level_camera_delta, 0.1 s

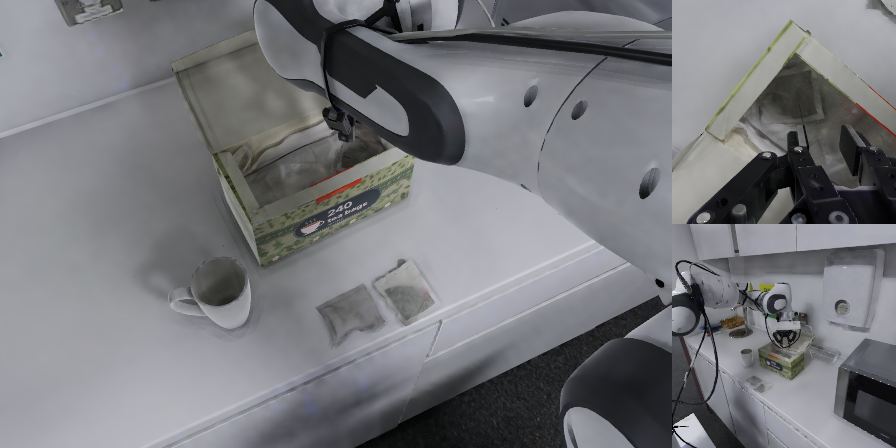R 19 620 512, 0 100 0, -37 0 -93, 32. Camera 785, 0 86 50, 100 0 0

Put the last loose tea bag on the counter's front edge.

R504542493500500500501
